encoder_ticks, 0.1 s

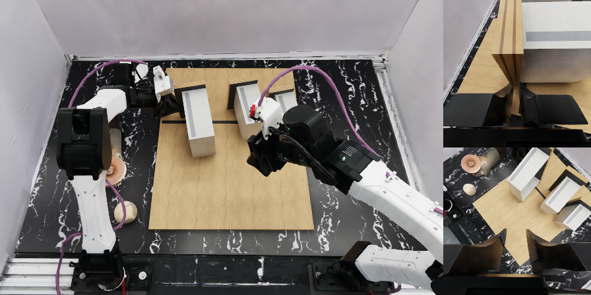R joints 45 66 61 -30 -6 -3, 238 -55 230, 51 64 -57, 78 -63 0, 45. L joints 0 126 89 -19 67 62, 489 158 77, 21 -93 -31, -97 -18 -14, 13. Camera -185 28 953, 51 0 -86, 0 -100 0
2565,2800,2738,1703,1978,2009,45,2042,3486,3062,1837,2814,2756,13

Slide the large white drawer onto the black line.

2565,2804,2747,1698,1978,2008,45,2035,3526,3123,1875,2783,2687,0
